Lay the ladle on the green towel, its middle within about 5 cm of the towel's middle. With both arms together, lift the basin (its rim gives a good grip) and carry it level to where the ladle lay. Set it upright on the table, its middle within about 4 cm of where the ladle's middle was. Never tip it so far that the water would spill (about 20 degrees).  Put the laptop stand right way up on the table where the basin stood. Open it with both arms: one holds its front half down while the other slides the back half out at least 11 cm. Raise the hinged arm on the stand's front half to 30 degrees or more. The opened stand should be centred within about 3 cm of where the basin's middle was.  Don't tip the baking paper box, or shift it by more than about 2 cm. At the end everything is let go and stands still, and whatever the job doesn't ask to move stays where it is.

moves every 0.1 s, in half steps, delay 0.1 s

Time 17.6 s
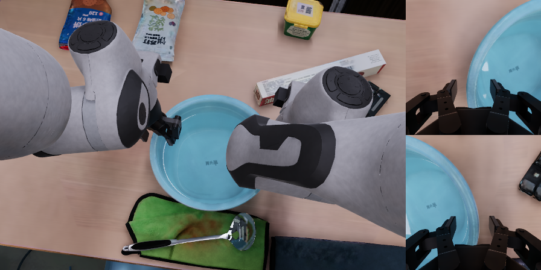C567 R533702321484599504596517478050e555555244 L477702333517598496596482478049e444555262

R500496498
R500496498
R500496498
R500496498
R500496498
R500496498
R500496498500500500460 L498498498500500500460
R500496498500500500460 L498498498500500500460
R500496498500500500460 L498498498500500500460
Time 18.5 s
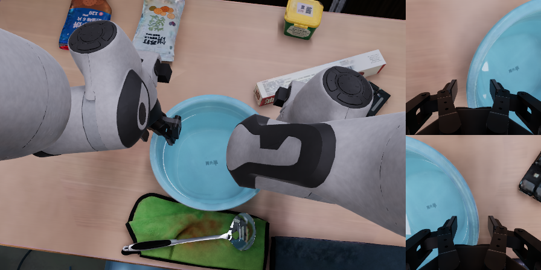C567 R533702321484599504596517477031e555555244 L477702334517598496596482478034e444555262

R500496498500500500469 L498500498500500500466
R500498496500500500480 L498500498500500500480
R500498496500500500480 L498500498500500500480
R500498496500500500480 L498500498500500500480
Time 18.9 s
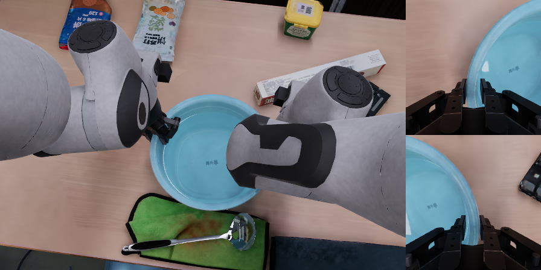C567 R533702321484599504596517478020e555555244 L477701333517598496596482478020e444555262

hold
hold
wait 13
R500496502 L498496502
R500492502 L498494502
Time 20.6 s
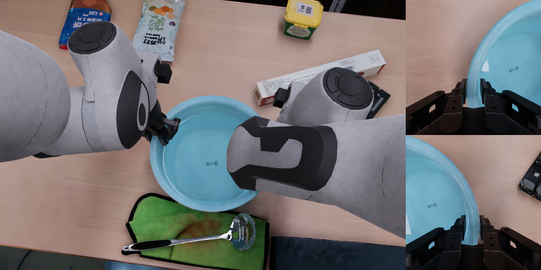C567 R533701320484599504596517478020e555555243 L477702333517598496596482477020e443555262

R498484502 L498484502
R498476504 L496476504
R491466509 L491464509
R485458513 L485454515
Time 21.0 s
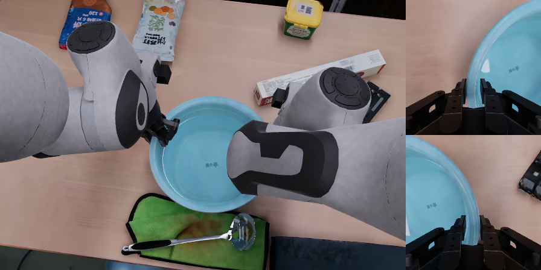C567 R532700320485599504597515479020e556554242 L477701332518598495596481478020e443555261

R468454523 L468450525
R454454530 L454450530
R433462540 L433456540
R418468547 L418462547
